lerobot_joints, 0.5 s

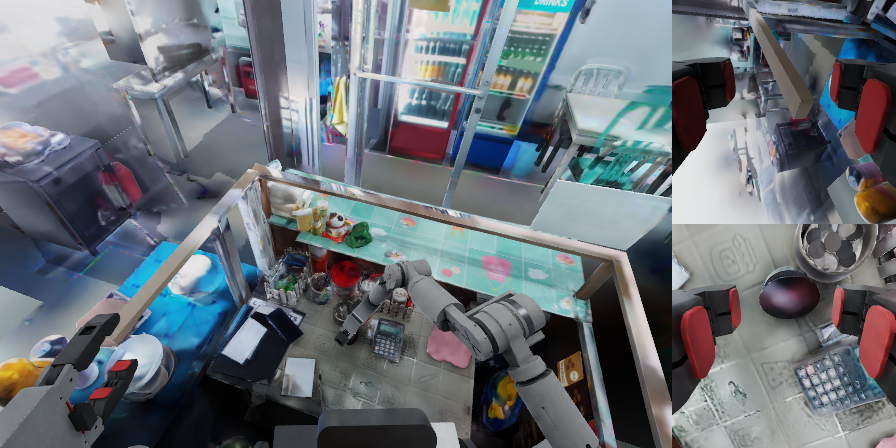R joints 22 115 89 44 20 54 -33, 513 -18 86, 17 19 -97, 72 -69 -1, 106. L joints 23 -108 -29 -115 -10 -78 -29, 255 515 539, 93 3 -36, -36 0 -93, 106. Camera -79 59 1241, 70 -2 -71, -2 -100 1
{"right_j1.pos": 22.2, "right_j2.pos": 115.3, "right_j3.pos": 89.2, "right_j4.pos": 43.8, "right_j5.pos": 20.0, "right_j6.pos": 54.3, "right_j7.pos": -32.5, "right_grip.pos": 100, "left_j1.pos": 23.5, "left_j2.pos": -108.0, "left_j3.pos": -29.4, "left_j4.pos": -115.3, "left_j5.pos": -10.3, "left_j6.pos": -77.7, "left_j7.pos": -29.3, "left_grip.pos": 100}

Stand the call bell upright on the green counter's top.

{"right_j1.pos": 13.1, "right_j2.pos": 113.4, "right_j3.pos": 93.6, "right_j4.pos": 39.0, "right_j5.pos": 10.7, "right_j6.pos": 50.2, "right_j7.pos": -30.8, "right_grip.pos": 100, "left_j1.pos": 23.5, "left_j2.pos": -108.0, "left_j3.pos": -29.4, "left_j4.pos": -115.3, "left_j5.pos": -10.3, "left_j6.pos": -77.7, "left_j7.pos": -29.3, "left_grip.pos": 100}
